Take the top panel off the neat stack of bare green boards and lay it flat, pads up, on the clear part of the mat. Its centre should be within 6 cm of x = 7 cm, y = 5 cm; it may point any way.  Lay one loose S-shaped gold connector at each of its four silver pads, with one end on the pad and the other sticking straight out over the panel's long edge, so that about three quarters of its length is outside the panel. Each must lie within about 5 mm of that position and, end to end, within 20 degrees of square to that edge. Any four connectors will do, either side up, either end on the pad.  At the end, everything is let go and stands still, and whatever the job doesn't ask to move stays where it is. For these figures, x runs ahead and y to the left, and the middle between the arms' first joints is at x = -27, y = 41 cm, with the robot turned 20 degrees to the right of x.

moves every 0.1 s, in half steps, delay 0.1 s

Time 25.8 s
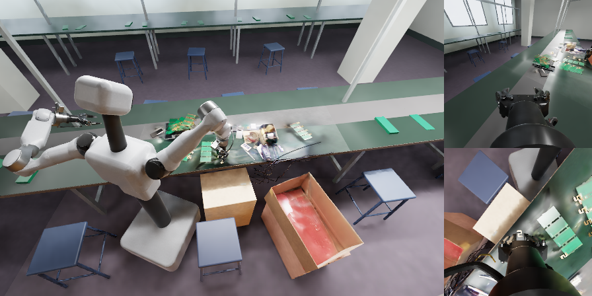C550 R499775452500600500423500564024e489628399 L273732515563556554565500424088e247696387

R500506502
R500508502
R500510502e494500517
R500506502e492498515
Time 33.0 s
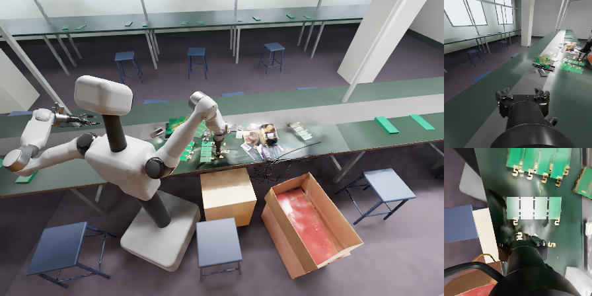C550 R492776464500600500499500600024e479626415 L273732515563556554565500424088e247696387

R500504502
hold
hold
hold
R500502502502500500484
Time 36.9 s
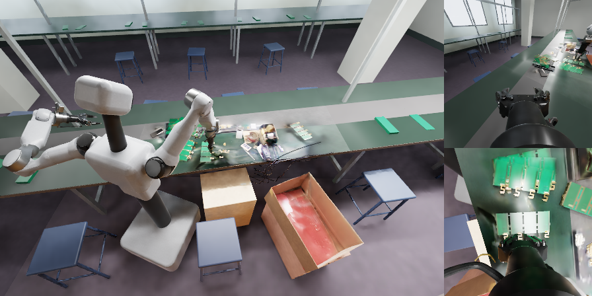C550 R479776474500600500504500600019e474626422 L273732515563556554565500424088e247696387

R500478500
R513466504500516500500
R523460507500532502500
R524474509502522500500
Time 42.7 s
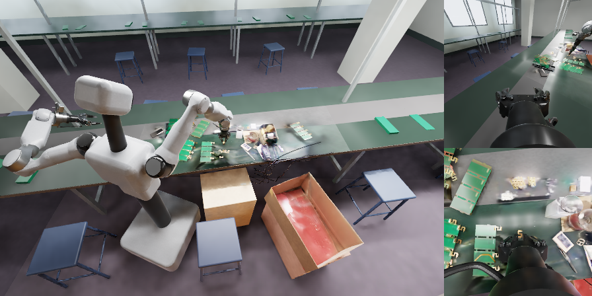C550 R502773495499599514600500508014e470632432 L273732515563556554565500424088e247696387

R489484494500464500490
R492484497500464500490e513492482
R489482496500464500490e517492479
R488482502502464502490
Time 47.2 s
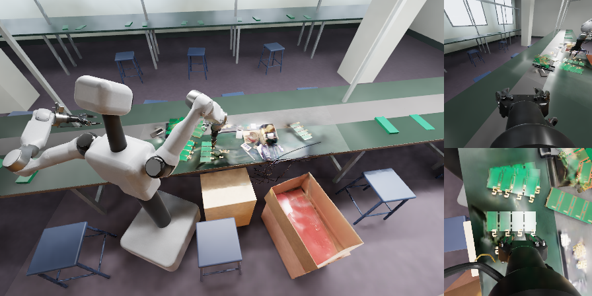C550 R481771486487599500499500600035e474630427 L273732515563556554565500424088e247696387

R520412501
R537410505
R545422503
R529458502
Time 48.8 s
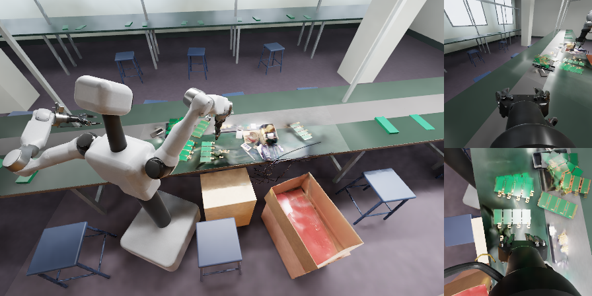C550 R488752486486599500499500600035e474623418 L273732515563556554565500424088e247696387

hold
hold
hold
hold
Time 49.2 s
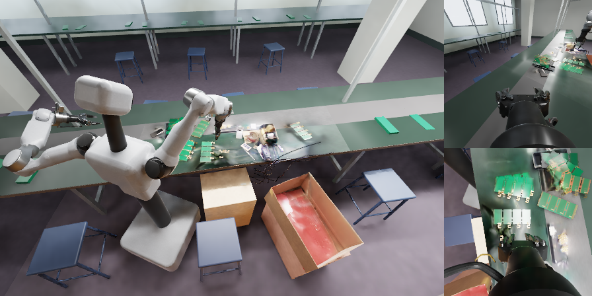C550 R488752486486599500499500600035e474623418 L273732515563556554565500424088e247696387

done
